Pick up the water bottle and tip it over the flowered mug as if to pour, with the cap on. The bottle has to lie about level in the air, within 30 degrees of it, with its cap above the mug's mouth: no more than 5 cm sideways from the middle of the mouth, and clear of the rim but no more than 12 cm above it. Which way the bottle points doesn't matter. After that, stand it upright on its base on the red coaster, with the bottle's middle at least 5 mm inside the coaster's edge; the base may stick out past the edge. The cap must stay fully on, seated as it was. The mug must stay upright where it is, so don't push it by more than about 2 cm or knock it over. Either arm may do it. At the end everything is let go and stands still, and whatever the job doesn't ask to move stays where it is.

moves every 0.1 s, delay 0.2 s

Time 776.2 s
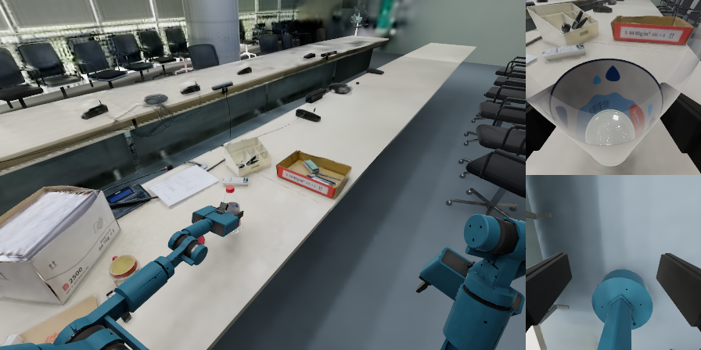C535 R607653333501597524571516432072e580644289 L473676437544537582588499453072e416636304 E500536

L500500501501501501495
L500500500501500500492
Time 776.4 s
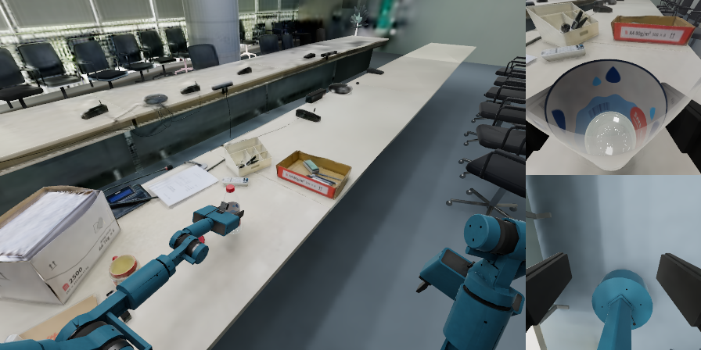C535 R607653333501597524571516432072e580644289 L473676438544537582588500453071e417635305 E500536

L500500499500500500492
L500500500500500500492
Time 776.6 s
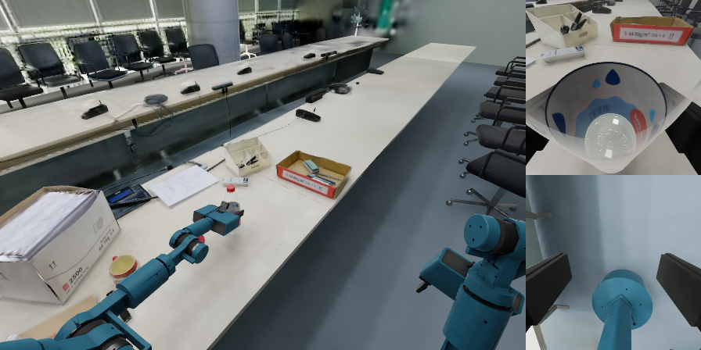C535 R607653333501597524571516432072e580644289 L473675439544537582588500452067e417635305 E500536

L500500501500500500492
L500500500500500500492
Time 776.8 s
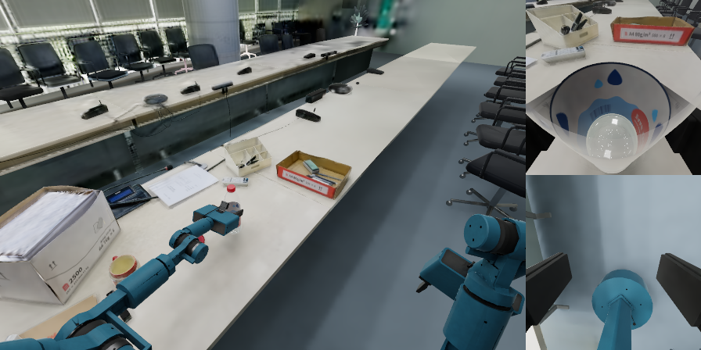C535 R607653333501597524571516432072e580644289 L473675439544537582588500452064e417635305 E500536

L500500500500500500495
L500500500500500500506
